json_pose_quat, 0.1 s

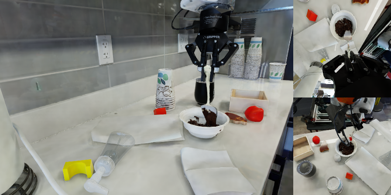R 354 117 203, -11 26 -96, -92 -39 0, 18. Camera 73 535 310, 76 -58 -31, -62 -79 -4
{"arm": {"position": [0.354, 0.117, 0.203], "rotation": [0.078, -0.825, 0.547, 0.121], "gripper": 0.018}}

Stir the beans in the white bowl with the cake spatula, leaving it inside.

{"arm": {"position": [0.341, 0.139, 0.202], "rotation": [0.072, -0.821, 0.555, 0.108], "gripper": 0.000}}
